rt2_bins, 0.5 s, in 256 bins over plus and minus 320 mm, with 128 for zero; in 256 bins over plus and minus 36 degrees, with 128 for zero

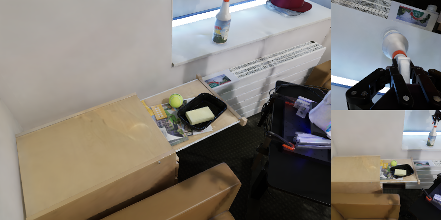R 533 -494 317, 0 0 -100, 48 88 0, 24. Camera 376 780 762, 25 -64 -72, -93 -36 0

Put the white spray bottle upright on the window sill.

0 128 128 128 128 128 127 74
